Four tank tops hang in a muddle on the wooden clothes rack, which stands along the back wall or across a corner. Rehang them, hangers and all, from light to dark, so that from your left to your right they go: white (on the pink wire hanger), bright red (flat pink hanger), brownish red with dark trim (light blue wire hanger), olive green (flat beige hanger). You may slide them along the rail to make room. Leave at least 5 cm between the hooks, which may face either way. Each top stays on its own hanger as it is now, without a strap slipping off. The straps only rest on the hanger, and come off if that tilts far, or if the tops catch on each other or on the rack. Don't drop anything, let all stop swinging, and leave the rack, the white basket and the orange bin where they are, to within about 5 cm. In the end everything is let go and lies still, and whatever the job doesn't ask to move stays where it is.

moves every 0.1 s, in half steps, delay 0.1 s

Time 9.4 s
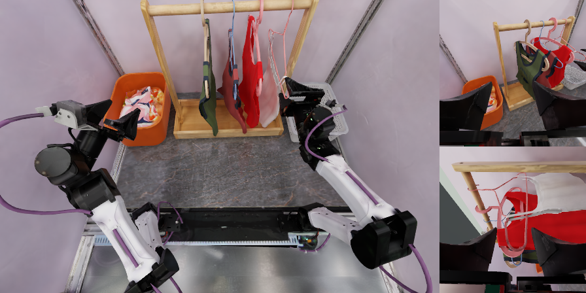C560 R553619380498489599500599511073 L430594340533476591594505467085

hold
hold
hold
hold
R500502500500500500460
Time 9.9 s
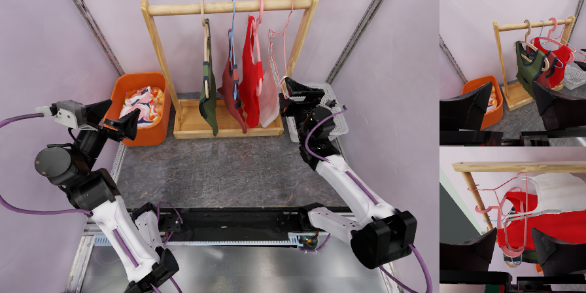C560 R553619380498489599500599511073 L430594340533476591594505467085

R500502500500500500460
R500502500500500500460
R500500500500500500460
R500500500500500500460
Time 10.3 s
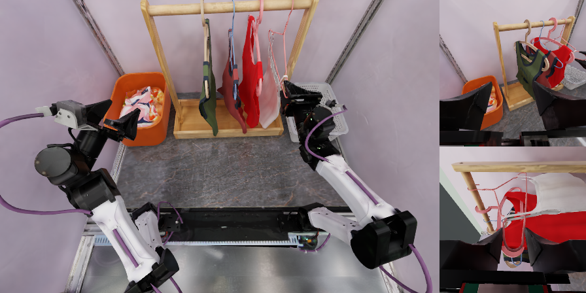C560 R553619380498489599500599511045 L430594340533476591594505467085

R500500500500500500460
R500494496
R501488493
R501478490
R501470486
R500464484
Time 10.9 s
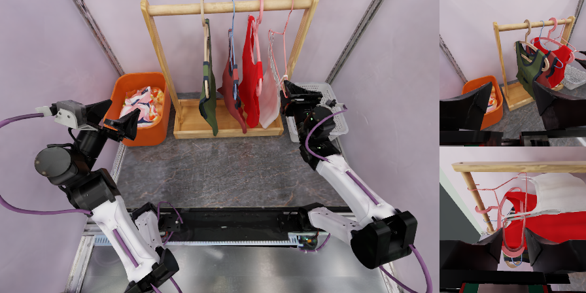C560 R553618380498490599500599510045 L430594340533476591594505467085

R500458484
R501454481
R500448479
R500446475507500501490
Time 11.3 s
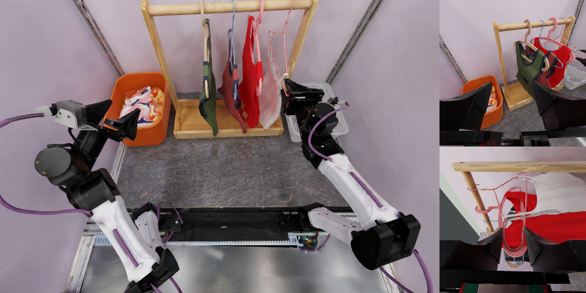C560 R553616379498493600501600507045 L430594340533476591594505467085

R501442472508500502490
R501440470511500503490
R502438467512500505490
R501442470514500504490
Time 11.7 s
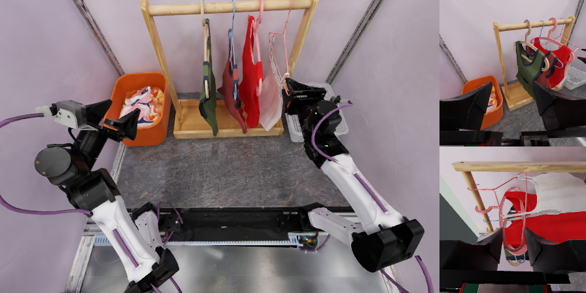C560 R553615378498495600502600505045 L430594340533476591594505467085

R500446475514500504490
R497450479514500504490
R497454481514500504490
R497454481514500504490
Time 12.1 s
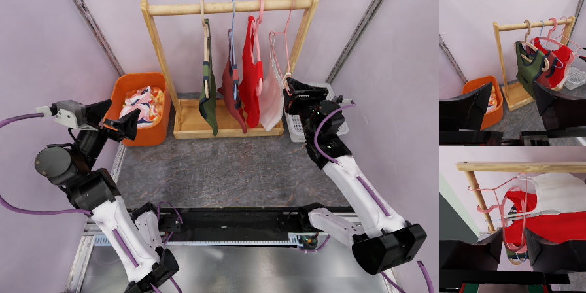C560 R553614376498496600502600504045 L430594340533476591594505467085

R499452482515500506490
R500454484515500506490
R504462486512502505490
R503474494508502502490
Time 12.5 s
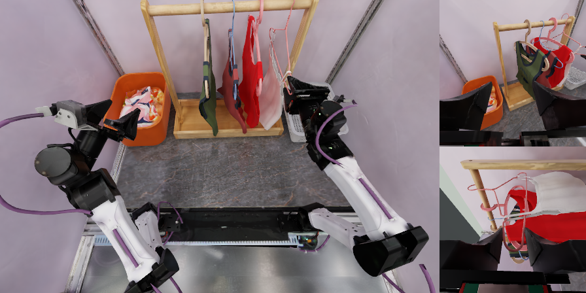C560 R553610375498493600501600507045 L430594340533476591594505467085

R500488500
R499496503
hold
R497504504
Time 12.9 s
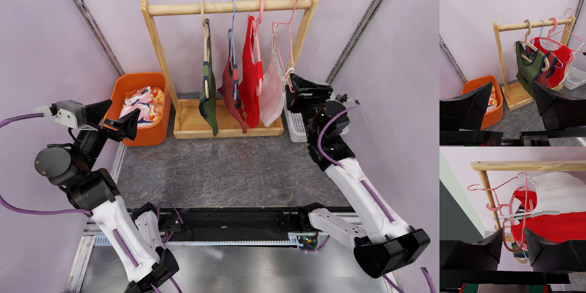C560 R553607374499489599500599511045 L430594340533476591594505467085

R497506504
R497508504
R497508504
R497508504
R497508504
R499506503
